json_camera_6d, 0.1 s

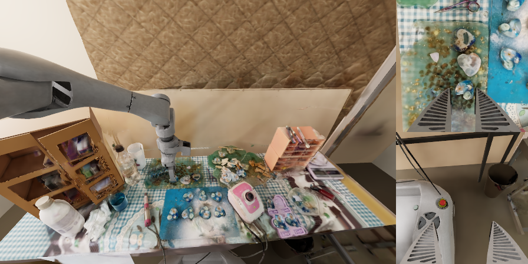R 365 681 453, -2 42 91, 100 3 0, 119. L -125 217 693, 0 81 59, 8 59 -81, 50. Base. Camera 618, 0 -81 -58
{"right": {"position": [0.365, 0.681, 0.453], "rotation": [0.030, -0.907, 0.419, 0.999, 0.035, 0.004], "gripper": 0.119}, "left": {"position": [-0.125, 0.217, 0.693], "rotation": [0.997, -0.044, 0.066, 0.079, 0.588, -0.805], "gripper": 0.050}, "base": [0.000, 0.000, 0.000]}

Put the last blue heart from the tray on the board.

{"right": {"position": [0.365, 0.681, 0.453], "rotation": [0.029, -0.907, 0.420, 0.999, 0.034, 0.005], "gripper": 0.119}, "left": {"position": [-0.125, 0.218, 0.692], "rotation": [0.997, -0.045, 0.068, 0.081, 0.584, -0.807], "gripper": 0.051}, "base": [0.000, 0.000, 0.000]}
